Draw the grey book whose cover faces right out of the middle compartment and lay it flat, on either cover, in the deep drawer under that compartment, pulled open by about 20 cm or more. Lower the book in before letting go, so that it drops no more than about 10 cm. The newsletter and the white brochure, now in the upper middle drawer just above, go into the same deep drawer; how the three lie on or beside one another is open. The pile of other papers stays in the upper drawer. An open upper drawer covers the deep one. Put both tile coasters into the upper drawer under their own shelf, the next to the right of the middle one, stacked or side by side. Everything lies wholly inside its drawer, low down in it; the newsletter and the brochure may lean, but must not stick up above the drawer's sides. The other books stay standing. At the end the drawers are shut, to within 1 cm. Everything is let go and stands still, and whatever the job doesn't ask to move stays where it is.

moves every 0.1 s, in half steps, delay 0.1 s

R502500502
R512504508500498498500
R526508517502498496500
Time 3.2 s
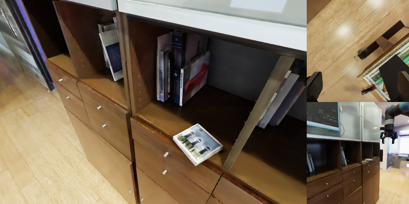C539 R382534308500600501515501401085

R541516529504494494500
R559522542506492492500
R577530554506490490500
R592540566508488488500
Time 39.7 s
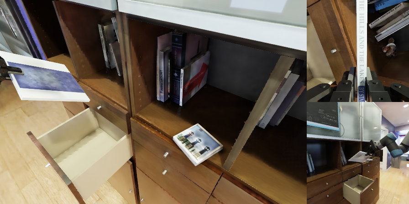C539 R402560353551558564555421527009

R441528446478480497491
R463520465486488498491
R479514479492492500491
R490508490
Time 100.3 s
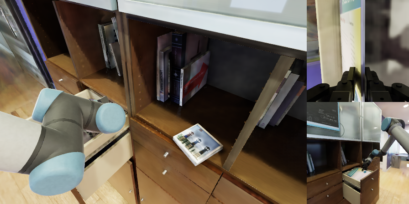C539 R428616363437558552545581462011

hold
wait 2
R504492494500504506490
R510484488500506514490
R510484486500508514490
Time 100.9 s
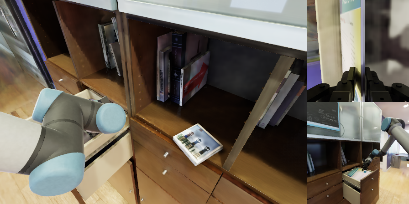C539 R428615363437558552543582462010

R512474486499510522490
R512468488497514528491
R510470492497512526491
R512464492495514532492
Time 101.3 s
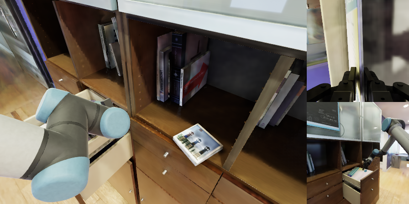C539 R430612361434552554534585460008

R512462492493516534492
R512462492493514534493
R510460490491516534493
R510458486487516532493
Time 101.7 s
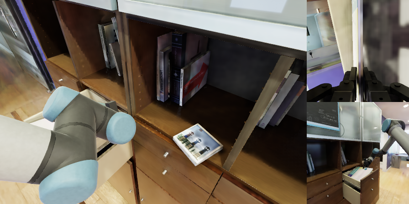C539 R431608360431544557520587456007

R508462486487514530494
R506462486483514526494
R504460486481514524494
R502456490486510518494
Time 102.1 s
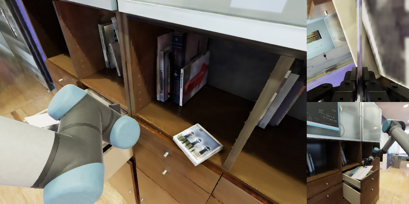C539 R432604358429540558507586450006

R502450492490508512494
R502448494494506506494
R502444496496504504494
R500444498
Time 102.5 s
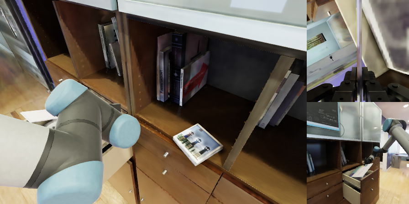C539 R432599357429539559501584446006

R500454500
R500454500
R500452500
R498448500498502500494
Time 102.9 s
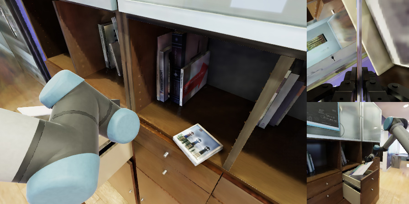C539 R432594357429539559500583445006

R498446500
R498444500
R498444498
R498442498
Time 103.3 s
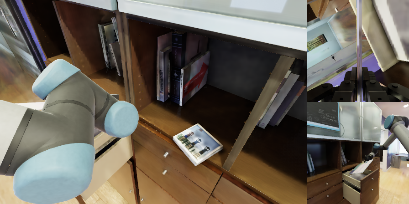C539 R432588356429539559499583444006

R498444498
R496442500498502502494
R494442500
R492442500
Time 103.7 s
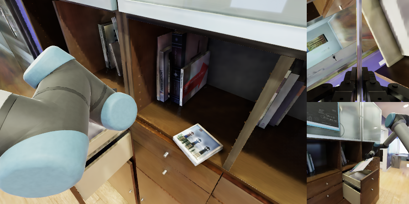C539 R431583356429539559499583444006

R492442500
R492452502
R492452502498502500494
R492452502
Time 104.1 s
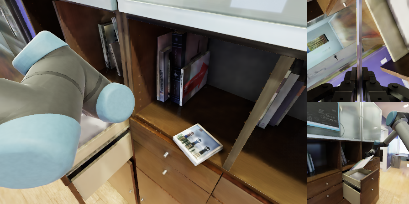C539 R430577355429539559498582443006

R492450502498502502494
R490446502
R492454502
R494466502
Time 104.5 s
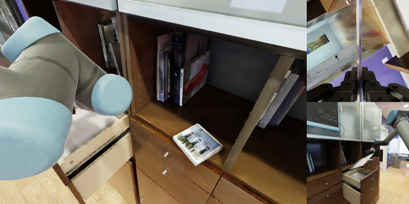C539 R429572355429539559497581442006

R496476504
R498484504
R498488504
R500490504
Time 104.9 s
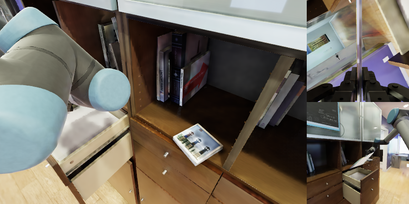C539 R429570355429539559496581442006

R500490504
R500494504
R498496502
hold
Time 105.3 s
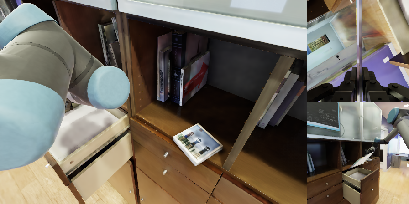C539 R429569356429539559496582442006

hold
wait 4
R488508506
R457518519500500504494
R409534538504502508494
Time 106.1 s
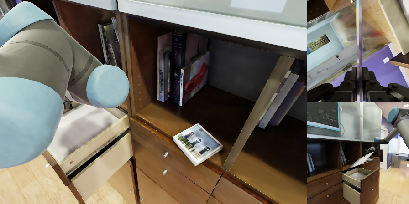C539 R428569356429539559496582442006

R353550556506502514494
R292564567508502518494
R238574567509502524494
R283558550508502518494
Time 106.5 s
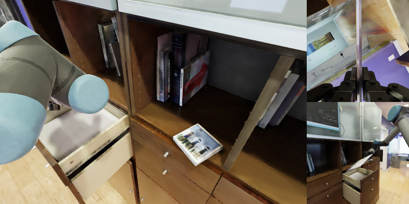C539 R409576363427533560491583444006

R253558538507502522494
R231556523505502522494
R284542512504502518494
R260540500503502520494
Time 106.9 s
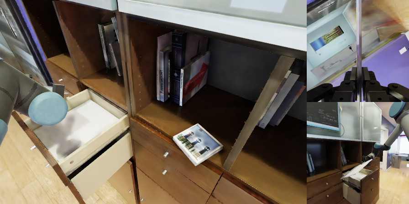C539 R379583368425524562483583447006

R254534484503504520494
R249530472503504520494
R269524464502504518494
R319516465502502514494
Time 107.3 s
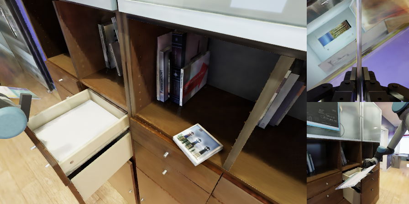C539 R350587366424517563476582448006

R381508475500502510494
R430504484500500506494
R464502491
R484500496
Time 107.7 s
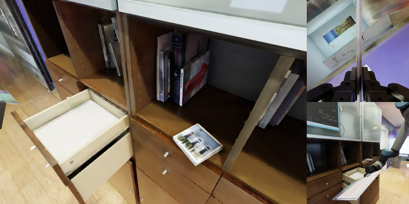C539 R336588363424514563472581448006

R494500498
hold
hold
hold
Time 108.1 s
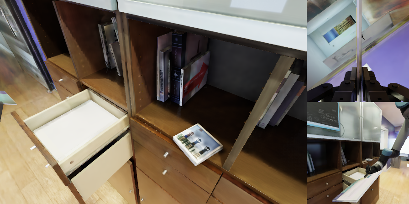C539 R335588363424514563472581448006

hold
R502510500488504510494
R502522500475506521494
R504530500465508529494
R504538498457508537494
R504540498453508539494
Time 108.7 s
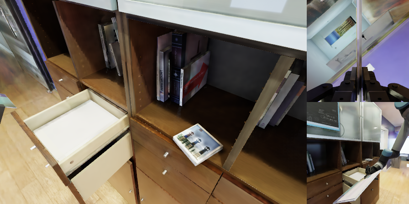C539 R335590363424514563464573441006

R506542498451508541494
R506544498451510541494
R508544498449510541494
R508546498449510543494
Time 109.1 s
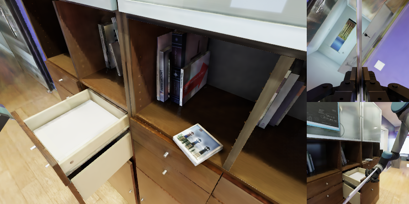C539 R335595363424514563451552430006

R508546498449510543494
R508546498451510541494
R508544498453508539494
R508546498457508535494
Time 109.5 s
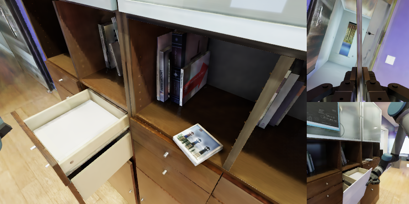C539 R335600362424514563441527424006

R510546500459508533494
R510548500469506525494
R512550502478504517494
R512550504486504512494
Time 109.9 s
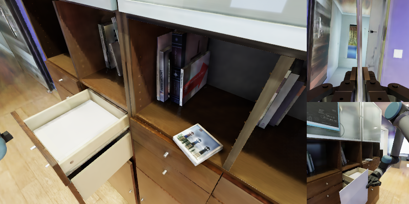C539 R336606362424514563437508423006

R512552504490502508494
R512552504494502506494
R514552504494502506494
R514552504494502504494
